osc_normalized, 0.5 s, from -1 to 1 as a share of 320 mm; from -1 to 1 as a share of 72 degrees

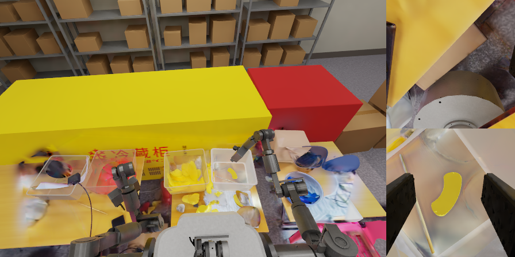R 655 -255 184, 23 25 -94, 73 -68 0, 50. L 400 425 132, -6 0 -100, 68 -74 -4, 94. Camera -106 33 1266, 70 -1 -71, -4 -100 -3

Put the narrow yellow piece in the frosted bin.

done
